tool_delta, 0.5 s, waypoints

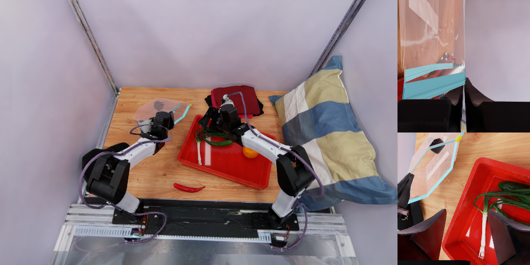R 43 829 569, -50 51 70, 80 59 13, 66. L -132 816 617, -9 43 90, -22 -89 40, 1. Camera 995, 1 85 53, 100 -1 0

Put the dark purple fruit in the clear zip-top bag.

R481567452472503489509 L500500500500500500499
